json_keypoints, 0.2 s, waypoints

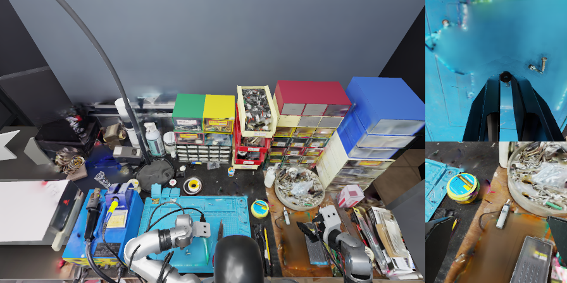R 228 -273 163, 73 35 -58, 38 -92 -7, 82. L 195 163 39, -1 0 -100, -100 -7 1, 9. Camera -74 66 935, 65 0 -76, 1 -100 0
{"right": {"points": [139.4, -314.8, 233.1, 208.5, -226.3, 166.8, 246.7, -320.3, 159.3]}, "left": {"points": [196.9, 162.9, 159.1, 180.9, 162.2, 39.3, 210.0, 164.2, 39.0]}}

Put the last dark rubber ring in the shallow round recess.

{"right": {"points": [139.5, -314.7, 233.1, 208.4, -226.2, 166.8, 246.7, -320.2, 159.3]}, "left": {"points": [224.3, 112.5, 172.4, 225.0, 107.3, 52.1, 244.9, 106.1, 53.9]}}
